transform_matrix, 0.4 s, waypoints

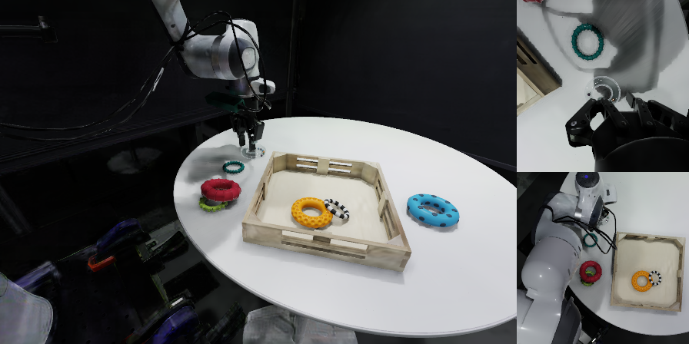R 622 242 22, 0 -1 -100, -3 100 -1, 47. Camera 169 -328 361, 57 64 -52, 75 -66 0
matrix: -1.000 -0.030 0.001 0.622 -0.030 1.000 -0.008 0.242 -0.001 -0.008 -1.000 0.022; gripper: 0.047

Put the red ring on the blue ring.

matrix: -0.999 -0.034 -0.013 0.606 -0.034 0.999 -0.002 0.233 0.013 -0.001 -1.000 0.048
